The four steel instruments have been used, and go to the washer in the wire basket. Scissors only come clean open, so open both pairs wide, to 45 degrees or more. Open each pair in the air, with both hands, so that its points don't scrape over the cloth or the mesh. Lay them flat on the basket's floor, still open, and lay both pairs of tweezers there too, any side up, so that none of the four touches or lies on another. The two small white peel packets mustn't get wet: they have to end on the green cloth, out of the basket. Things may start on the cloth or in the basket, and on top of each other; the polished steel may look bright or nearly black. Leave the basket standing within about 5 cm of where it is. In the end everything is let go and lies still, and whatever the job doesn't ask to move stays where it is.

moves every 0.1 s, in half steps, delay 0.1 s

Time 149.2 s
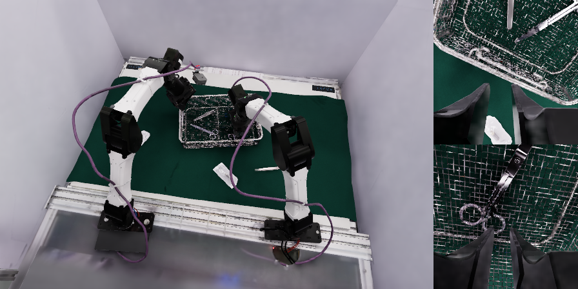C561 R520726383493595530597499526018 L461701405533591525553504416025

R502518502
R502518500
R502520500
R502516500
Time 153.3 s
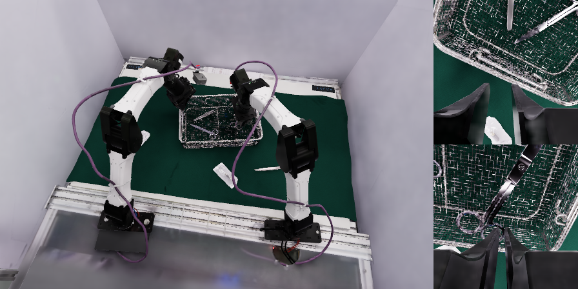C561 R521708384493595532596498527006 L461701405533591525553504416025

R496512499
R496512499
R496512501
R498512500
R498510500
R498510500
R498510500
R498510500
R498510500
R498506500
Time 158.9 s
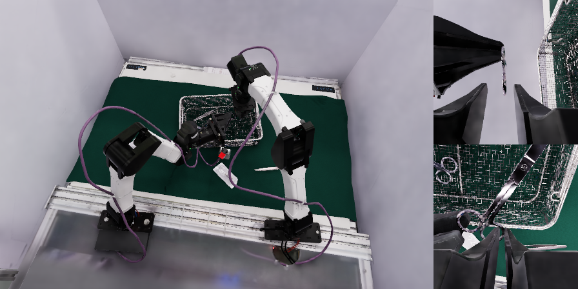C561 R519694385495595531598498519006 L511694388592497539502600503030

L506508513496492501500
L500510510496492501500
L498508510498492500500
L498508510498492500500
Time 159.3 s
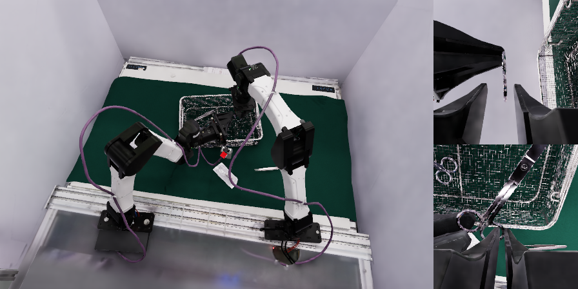C561 R519694385496595531598498519006 L512694388592497539502600502030

L498506510498492498500
L500504510498494498500
L499500506
L499496504
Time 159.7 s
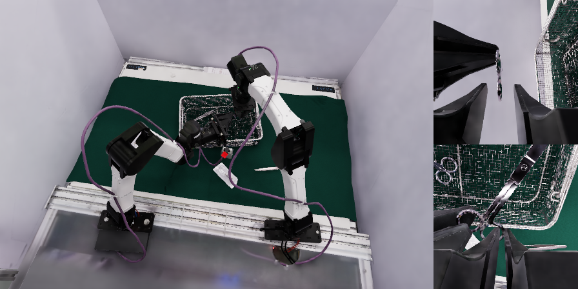C561 R519694385496595531598498519006 L512696389591498541501600502030

L498496502
hold
hold
hold
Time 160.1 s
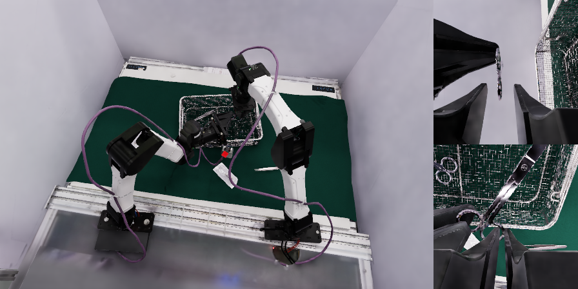C561 R519694385496595531598498519006 L512696389591498542501600501030

hold
hold
hold
hold
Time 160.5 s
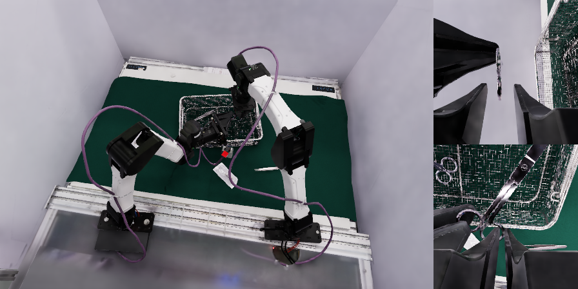C561 R519694385496595531598498519006 L512695389591498542502600501030

hold
hold
hold
hold
hold
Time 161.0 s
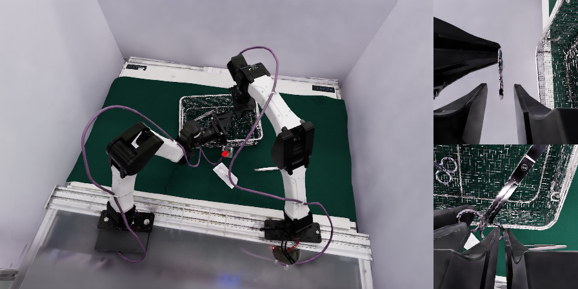C561 R519694385495595531598498519006 L512695390591497542502600501030

hold
L502502500
L504502499
L504502499500500502469
L502502500500500502469
L502502500500500502480
hold
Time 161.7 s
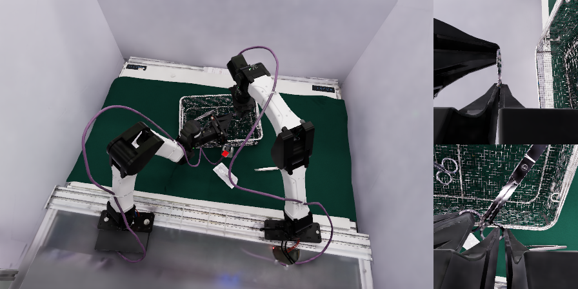C561 R519694385495595531598498519006 L512695390590498542502600501003

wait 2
R504500499500492500496 L496500501502508500498
R508500499500484500496 L492500503502516500498
R516500500500472500496 L487500506502528500498
R522500499500462500496 L487500506500538500498
R526502496498454500496 L485502506500546500498
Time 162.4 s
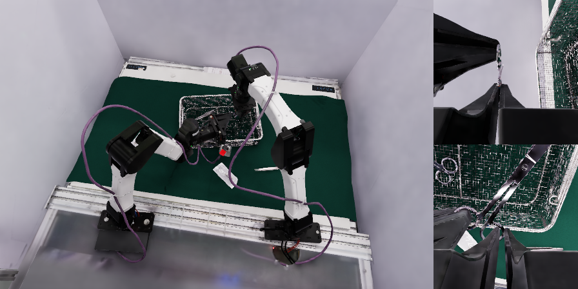C561 R519694386493595532596498527006 L510696392593497536502600501003

R533498491498450500496 L488498504500552500498
R529494490498460500496 L493492497502542500498
R528490488498462500496 L495490493502540500498
R524490486498464498496 L495488493502538500498
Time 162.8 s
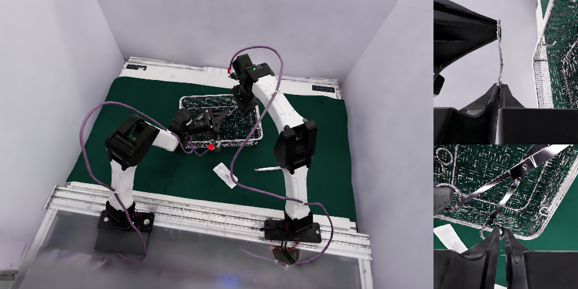C561 R523695387487595529590499543006 L508697395598498521502600499003

R526492486498466498496 L497490492502538500498
R526492486498464498496 L497490492504540497498
R526492486498464498496 L495490491504540497498
R522492485498468500496 L496490486502536498498
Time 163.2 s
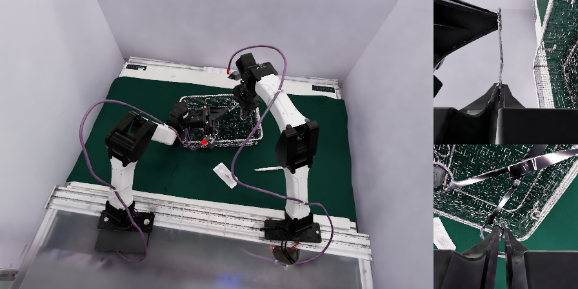C561 R526695387484595528584498555006 L507697398600497508503600499003

R520492483496474501496 L498490484502532500498
R517492481496478501496 L499490482502528500498
R515492481496482501496 L501490480502524500498
R513492482496486501496 L503490479502520500498
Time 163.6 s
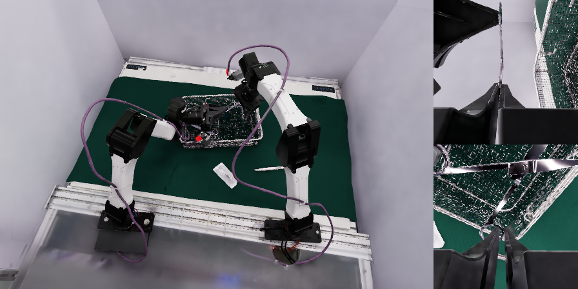C561 R527695388481595527579498561005 L506696399600497500503600498003

R511492482496490501496 L503490477502516500498
R511492482496492501496 L503490479502514500498
R511492482496494501496 L501490482502512500498
R509492482 L501492482502512500498
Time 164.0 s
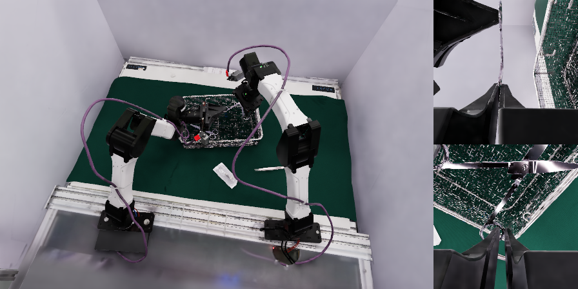C561 R528695387480595525576498565005 L506696399600497497503600498003

R508494487 L502492484502510500498
R505496491 L500494488502508500498
R501498496 L499496492
L499496494
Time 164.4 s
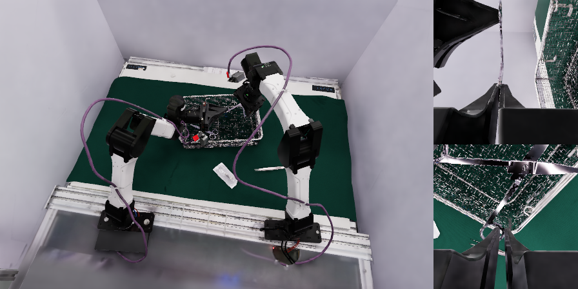C561 R529694385480595523575500566005 L506696397600496493503600498003

L500496498
R499498506
R499498506
R499498506
R499498506
R499498506
R499498506
R499498506
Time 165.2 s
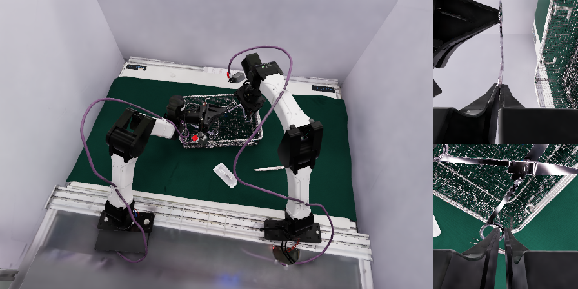C561 R529694385480595523575500566005 L506696397600496492503600498003

R499498506502502500514
R499498506502502500509
R499498506504500499507
R499498504
